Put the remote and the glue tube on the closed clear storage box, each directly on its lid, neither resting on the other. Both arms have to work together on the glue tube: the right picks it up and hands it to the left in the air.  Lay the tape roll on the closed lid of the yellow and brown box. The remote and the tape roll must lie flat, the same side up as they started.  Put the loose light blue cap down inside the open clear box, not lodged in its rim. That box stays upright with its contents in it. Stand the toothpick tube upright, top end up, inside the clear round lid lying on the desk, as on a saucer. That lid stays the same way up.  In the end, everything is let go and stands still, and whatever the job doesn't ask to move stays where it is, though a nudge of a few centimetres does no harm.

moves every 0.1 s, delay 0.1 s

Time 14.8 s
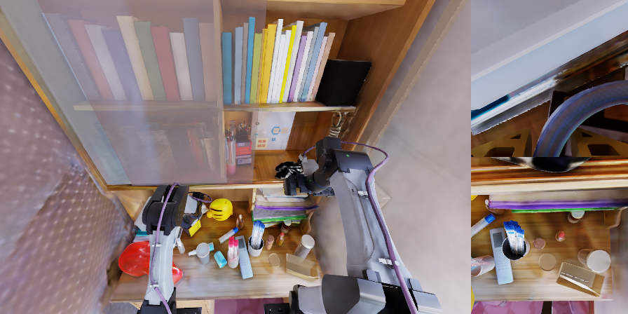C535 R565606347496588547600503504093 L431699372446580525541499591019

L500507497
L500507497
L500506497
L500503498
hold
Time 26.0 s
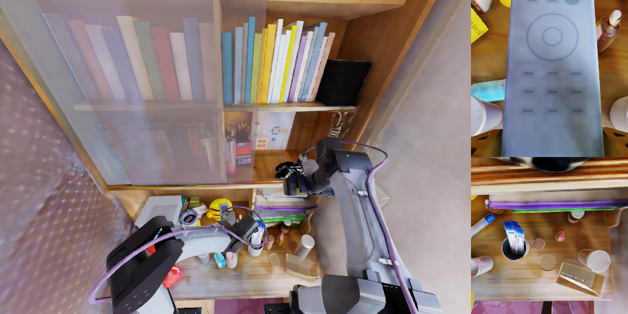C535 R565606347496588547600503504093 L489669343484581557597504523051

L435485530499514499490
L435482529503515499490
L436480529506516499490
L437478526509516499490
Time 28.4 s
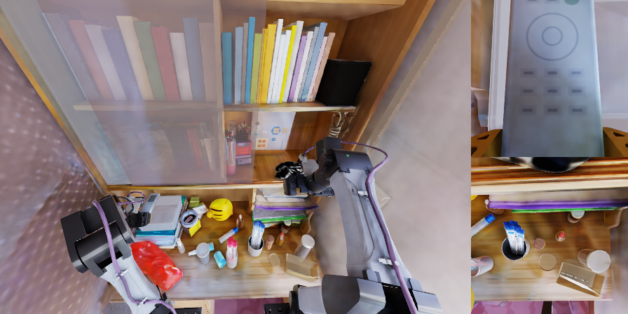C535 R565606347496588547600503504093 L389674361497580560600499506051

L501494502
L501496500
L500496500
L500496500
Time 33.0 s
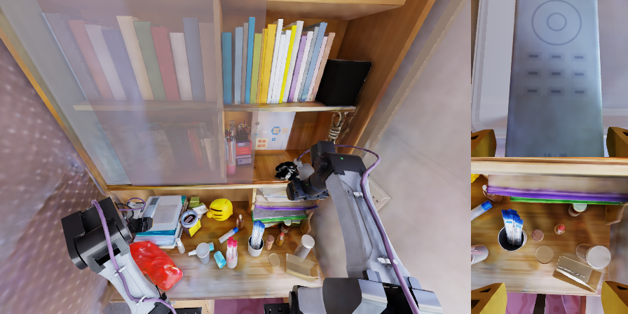C535 R562611344496591542599498513053 L389680358499580560600495508062

R474538491495467477500 L511465474499504499500
R472545501495465476500 L511463473499505499500
R472549509495465475500 L510458472500505500500
R472549517498466474500 L507460476501504502500
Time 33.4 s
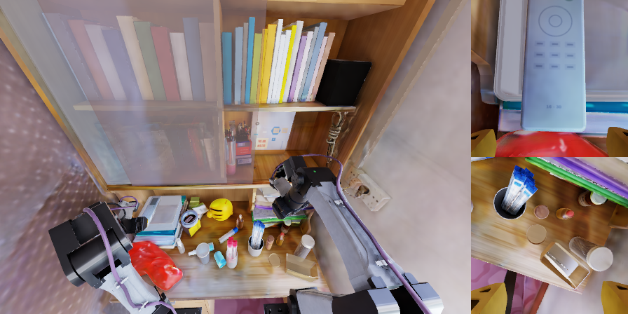C535 R549628340502595531583482553053 L389669350499580561600495508062

R471551523500466474500 L503464482501503504500
R469553527503467472500 L504476489501503503500
R466554529506468472500 L505484494500503502500
R462555532509467471500 L504487496500503502500
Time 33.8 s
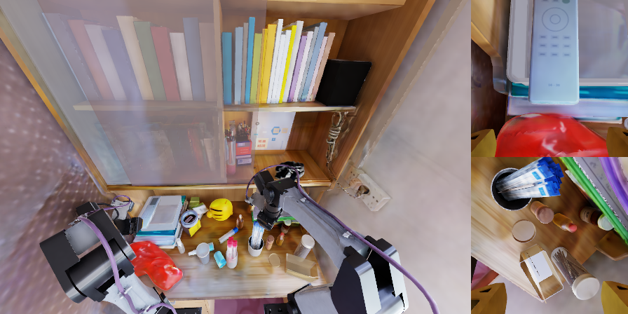C535 R537646344514594529551467580053 L389663346498579561600496508062

R460556534512467471500 L504486498501503502500
R461554540513466474500 L503486498501503502500
R463552546513465476500 L503486498501503502500
R467545555509464483500 L502486499501503502500
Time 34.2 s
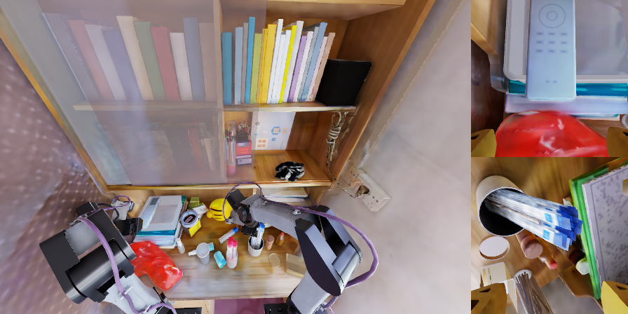C535 R524667352525588541509456589053 L390663346499580561600496507062

R469540559505463489500 L500490500
R471541552497462493500 L500495500
R470544547490461496500
R471546530480464499500
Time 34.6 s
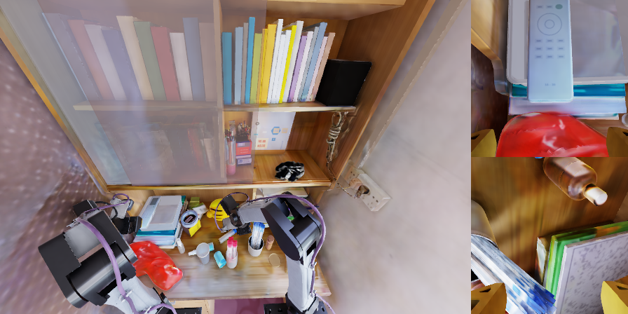C535 R516683366519588545473461588053 L390660346499579561600498505062

R473549511472468500500
R474547497468473500500
R476546488466477499500
R479547486469482499500
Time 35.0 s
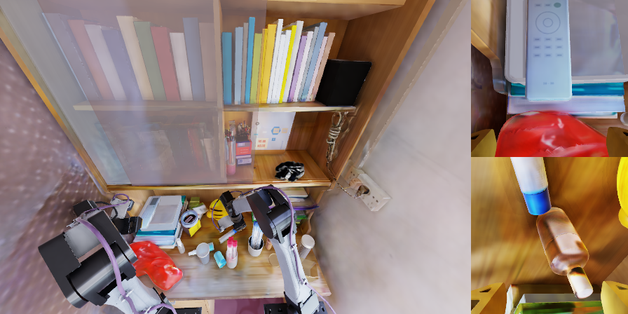C535 R505697373508596528449480584053 L390660346499579561600498505062

R481547486472485498500
R491543487480491498500
R498539488487495497500
R504525486491497497500
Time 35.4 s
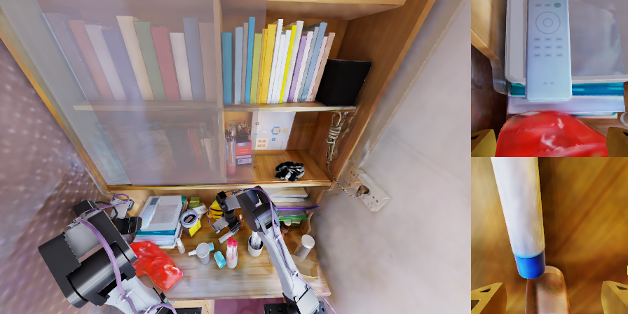C535 R499710375506599513441493580053 L390660346499579561600498505062

R504515489493498498500
R503507492495498498500
R502506492495498499500
R502506492495498499500
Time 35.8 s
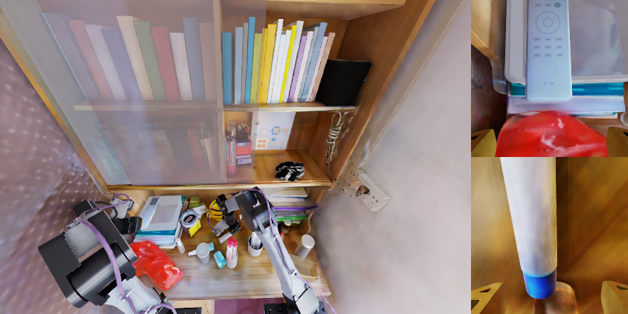C535 R500713374507599511440495580053 L390660346499579561600498505062

R502506492495498499500
R502506492495499498500
R504505492496499498500
R504503493497500498500
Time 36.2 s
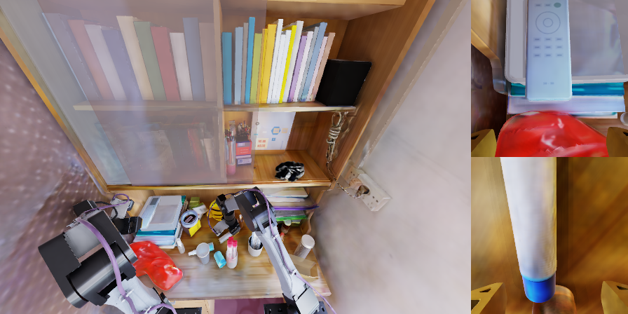C535 R500714373507599509439497579053 L390660346499579561600498505062

R503501495
R501501497
R501501498
hold
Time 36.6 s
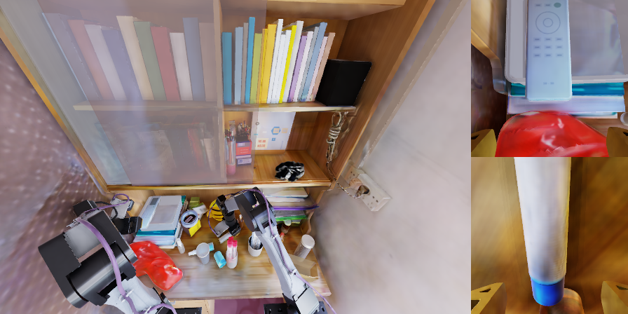C535 R500714372508599508439499579053 L390660346499579561600498505062

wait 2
R500506502501500501500
R499512505502500502500
R499519505
R498522506503500502500
R500520505502500502500
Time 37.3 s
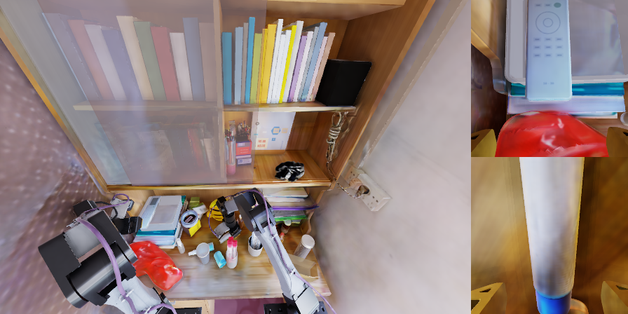C535 R501719371509599506439501579053 L390660346499579561600498505062

R501516504502500502500
R500509505
R499505507503500502500
R499503506
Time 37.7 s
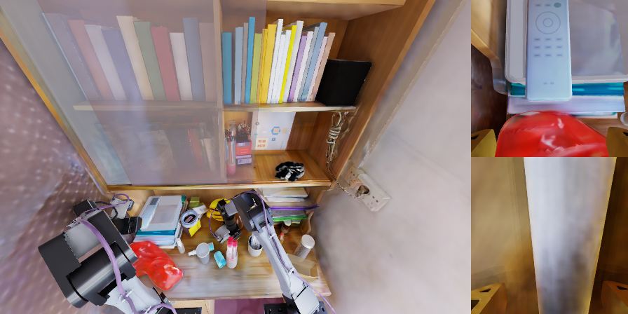C535 R501722370509599505439501579053 L390660346499579561600498505062

R500502506
R500502506
R500502506
R500502504
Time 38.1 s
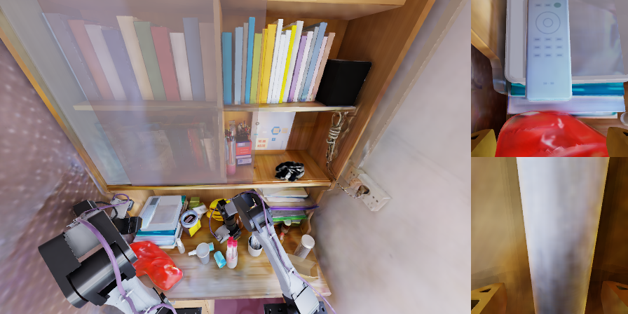C535 R501722371508599507439500579053 L390660346499579561600498505062

R500502502
hold
hold
hold
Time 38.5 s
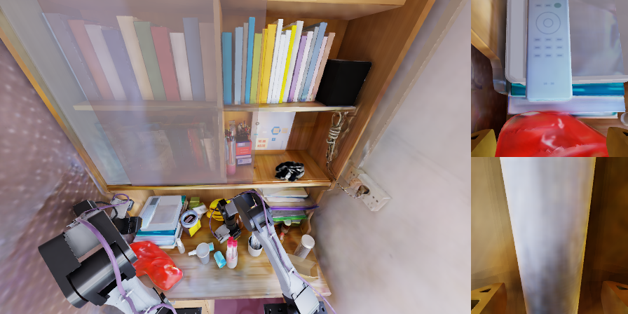C535 R501722372507599508439498579053 L390660346499579561600498505062

hold
R500500499499500500460 L500500500500500500489
R500501499499500500460 L500500500500500500489
R500500499499500500466 L500500500500500500493
